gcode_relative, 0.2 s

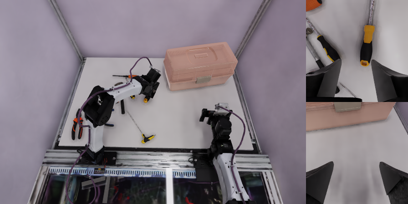R 249 -314 115, 98 -6 -18, -5 -100 3, 92. L 393 64 89, 61 0 -79, -32 -91 -25, 62. Camera -205 -8 944, 52 2 -85, 3 -100 -1

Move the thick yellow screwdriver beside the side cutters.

T2 G91 G1 X3.6 Y-7.6 Z-0.8 A1.0 B0.8 C-0.6 S61.6
